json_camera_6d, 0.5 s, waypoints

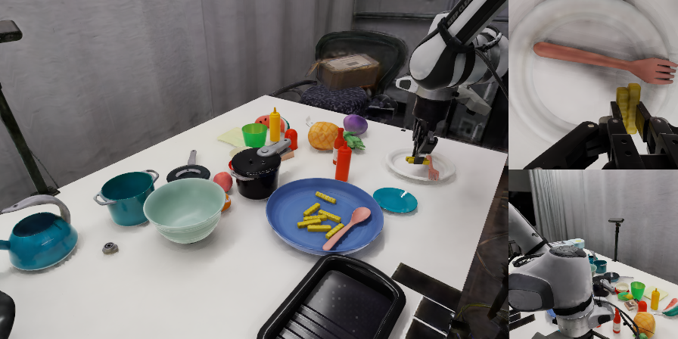R 427 -30 853, 3 85 52, -20 51 -83, 19. Camera 492, -4 -85 -53
{"arm": {"position": [0.427, -0.030, 0.853], "rotation": [0.979, 0.075, -0.188, -0.199, 0.515, -0.834], "gripper": 0.019}}

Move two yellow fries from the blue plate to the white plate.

{"arm": {"position": [0.427, -0.014, 0.875], "rotation": [0.979, 0.074, -0.189, -0.199, 0.525, -0.828], "gripper": 0.000}}
